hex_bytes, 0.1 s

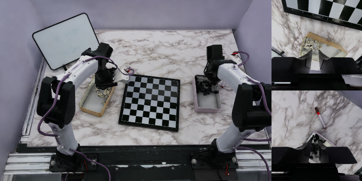R 393 879 555, 49 78 40, 55 8 -83, 27. L -146 879 510, 23 97 8, 6 7 -100, 26. Camera 953, 1 88 48, 100 -1 0

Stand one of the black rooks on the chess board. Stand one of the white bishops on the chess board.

7F780F8187F17F97FEB397FC81182F7DC7F5809B4C
